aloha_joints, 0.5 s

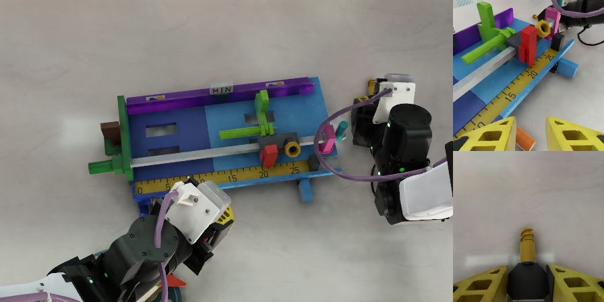R joints 3 118 39 54 5 3, 467 -300 12, 90 -4 -44, -5 -100 1, 27. L joints -56 92 29 40 -11 -4, 257 -22 93, 65 -64 -40, -70 -71 0, 22. Camera 3 2 859, 40 -5 -91, -3 -100 4
[-0.978, 1.609, 0.509, 0.694, -0.187, -0.077, 0.23, 0.050, 2.068, 0.677, 0.942, 0.079, 0.046, 0.29]

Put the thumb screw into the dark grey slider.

[-0.978, 1.609, 0.509, 0.694, -0.187, -0.077, 0.23, 0.049, 1.874, 0.691, 0.724, 0.074, 0.046, 0.00]
